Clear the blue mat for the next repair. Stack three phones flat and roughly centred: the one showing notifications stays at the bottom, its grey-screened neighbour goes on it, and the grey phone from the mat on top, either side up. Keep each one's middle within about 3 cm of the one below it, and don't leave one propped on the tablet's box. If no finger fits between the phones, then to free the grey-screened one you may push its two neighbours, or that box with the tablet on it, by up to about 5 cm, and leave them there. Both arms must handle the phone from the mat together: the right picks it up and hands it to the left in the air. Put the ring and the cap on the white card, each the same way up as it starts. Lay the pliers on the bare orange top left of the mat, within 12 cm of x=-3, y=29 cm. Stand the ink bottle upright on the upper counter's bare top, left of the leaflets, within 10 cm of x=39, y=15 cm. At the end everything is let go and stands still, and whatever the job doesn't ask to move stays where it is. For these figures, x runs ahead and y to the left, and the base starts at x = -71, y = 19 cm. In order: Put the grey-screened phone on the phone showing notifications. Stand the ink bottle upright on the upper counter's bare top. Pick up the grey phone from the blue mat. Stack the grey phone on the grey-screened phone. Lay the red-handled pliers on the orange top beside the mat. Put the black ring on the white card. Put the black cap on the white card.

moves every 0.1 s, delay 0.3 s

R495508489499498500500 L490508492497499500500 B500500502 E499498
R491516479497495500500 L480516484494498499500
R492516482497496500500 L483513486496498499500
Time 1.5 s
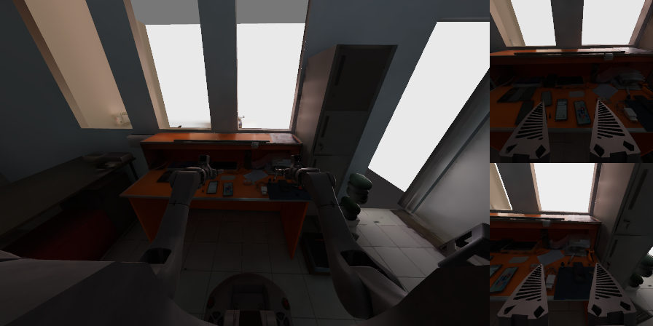C528 R564614443503542591600496498119e551595284 L446615443500544590600500500119e435594286 E500527

R492516481498496499489 L485514486496498499500
R487519476497495499489 L480519482494498499500
R488522472496494500500 L476521479493498499500
R488522472496494500494 L476521479493498498495
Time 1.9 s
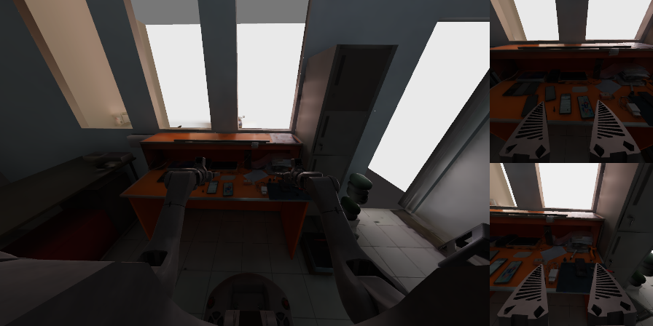C528 R561619436499544590600495504113e553597280 L439621438497550587600500503119e433595285 E500527

R489523472497494499494 L477521479493497498495
R486524471497494500500 L477520480493497499500
R491515482498497500500 L487512487495499499500
R491513482497496500493 L486513487496499499500
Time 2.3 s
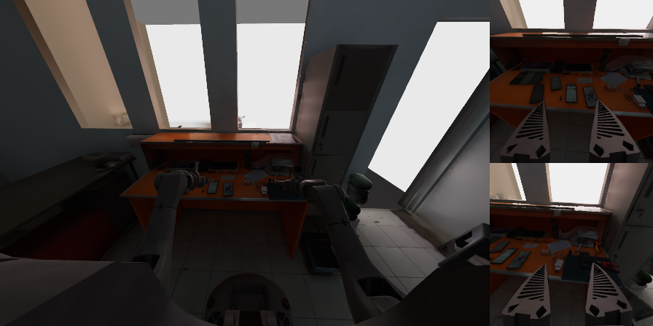C528 R556627426492548587599495512101e556600272 L429629430495558581600499507114e430595282 E500527

R489516477497495500493 L480516483495498499500
R488522472497494499500 L476521479493497499500
R491515481498496500500 L486512487495498499500
R491514482498496500494 L486513487495499499500
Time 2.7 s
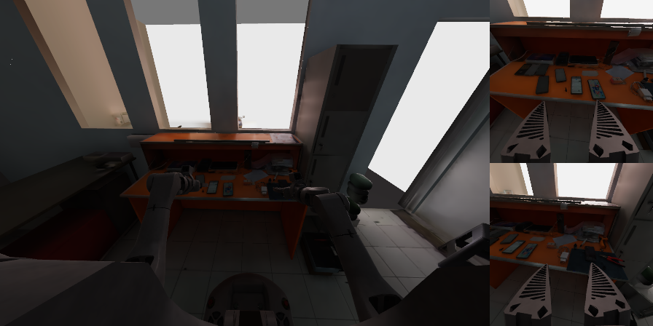C528 R553633418487552585598496517094e558602265 L421635424493564577599498510114e427595281 E500527

R488517477497495500494 L481517484494498499500
R487521472496494500500 L475520480493497499500
R491513482498496500500 L486512487496499499500
R491514482498496500493 L485512488496499499494
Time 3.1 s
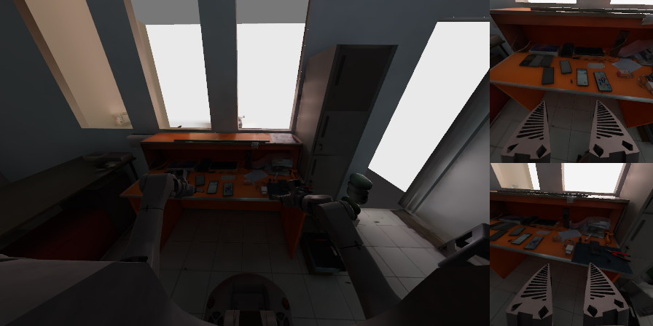C528 R549640409482555582597496524088e561603259 L414642418491570571599499514114e424594280 E500527

R487517477497495500493 L481518483494498498494
R487521472497494499500 L476521479493497498500
R491513482498496500500 L486512488496498499500
R491513482498496500493 L485512487496498499500
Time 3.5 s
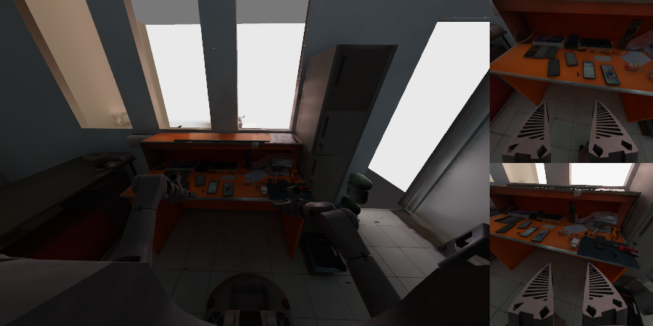C528 R546646401478558579595496530080e563604253 L406648412491575565599498516108e421593280 E500527

R488516477497495500493 L480517483494498499500
R486521472497494500500 L474521478492497499500
R491513482498496500500 L480513484494498500500e470485494
R491513481498496500494 L473513482494497501500e477487496
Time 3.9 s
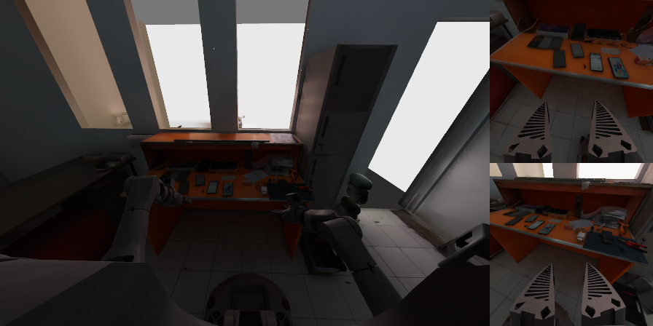C528 R542652393474561575593497535073e566604248 L400654406491579560598497519108e416591279 E500527

R488516476497494500494 L472518479493497501500
R486521471496494500500 L472521478493497500500
R491513482498496500500 L483513486496498500500
R491512483498496500494 L485512487496499499493
